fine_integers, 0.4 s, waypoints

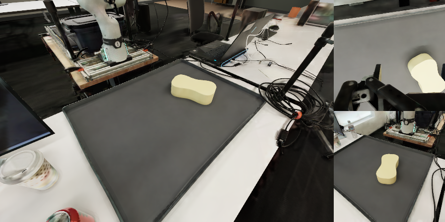R 302 -30 350, 10 9 -99, 12 99 10, 89. Camera 923 -371 473, -51 47 -72, 67 74 1
30221,-3018,34974,1962,30374,1505,8860

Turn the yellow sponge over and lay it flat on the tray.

33931,-866,31972,682,30578,1285,8860
